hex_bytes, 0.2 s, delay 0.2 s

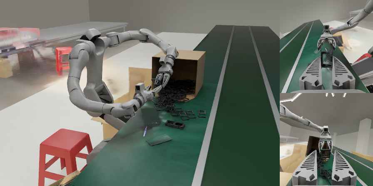R 104 567 1670, 51 -12 85, 84 -17 -52, 73. L 139 574 1726, -33 57 -75, -84 17 51, 48. Camera 810, 0 34 94, 100 0 0

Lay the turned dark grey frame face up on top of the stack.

825802838800800800653800800800800800800A8E
